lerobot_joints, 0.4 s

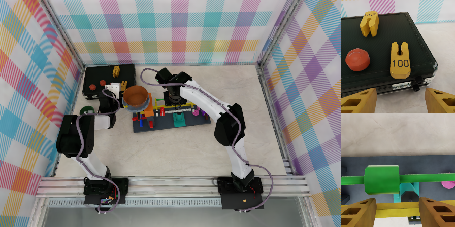R joints 42 122 117 -70 11 33, 371 -12 147, 31 2 -95, 13 -99 2, 43. L joints -2 99 40 36 3 1, 461 279 99, 91 -8 -40, -9 -100 0, 48. Camera -163 1 960, 50 1 -87, -1 -100 -1
{"right_j1.pos": 42.3, "right_j2.pos": 122.0, "right_j3.pos": 116.6, "right_j4.pos": -69.8, "right_j5.pos": 11.4, "right_j6.pos": 32.8, "right_grip.pos": 46, "left_j1.pos": -2.4, "left_j2.pos": 99.1, "left_j3.pos": 39.6, "left_j4.pos": 36.4, "left_j5.pos": 2.8, "left_j6.pos": 0.8, "left_grip.pos": 51}

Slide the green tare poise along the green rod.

{"right_j1.pos": 41.0, "right_j2.pos": 120.4, "right_j3.pos": 114.7, "right_j4.pos": -67.4, "right_j5.pos": 11.0, "right_j6.pos": 31.5, "right_grip.pos": 47, "left_j1.pos": -2.4, "left_j2.pos": 99.1, "left_j3.pos": 39.6, "left_j4.pos": 36.4, "left_j5.pos": 2.8, "left_j6.pos": 0.8, "left_grip.pos": 52}
